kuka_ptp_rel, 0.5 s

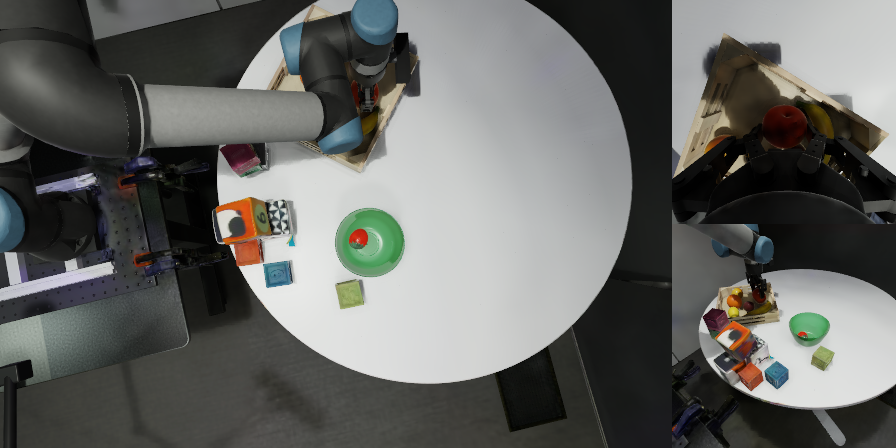R joints -178 -45 81 -126 -90 12, 712 158 69, 0 0 -100, -18 -98 0, 65. Camera 562 -201 990, 2 8 -100, 97 -22 0

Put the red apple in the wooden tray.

PTP_REL {A1 0.04, A2 -0.98, A3 -0.02, A4 0.64, A5 0.00, A6 0.04}
GRIP(85.0)
